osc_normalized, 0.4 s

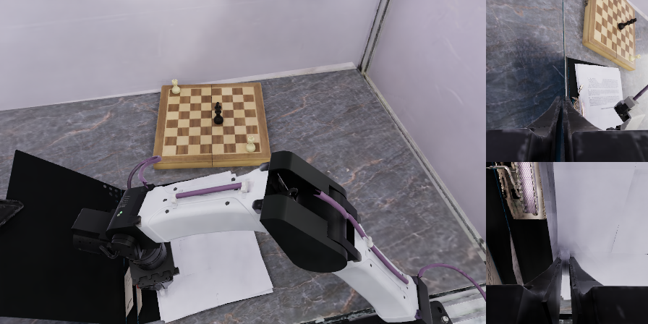R 183 100 20, 25 -2 -97, 3 -100 2, 8. L 301 316 180, 85 -33 -40, 0 -76 65, 2. Camera -116 14 717, 62 -15 -77, -22 -98 1

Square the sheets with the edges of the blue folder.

[0.002, -0.005, -0.005, 0.000, 0.000, 0.000, 1.00, 0.000, 0.000, 0.000, 0.000, 0.000, 0.000, 1.00]
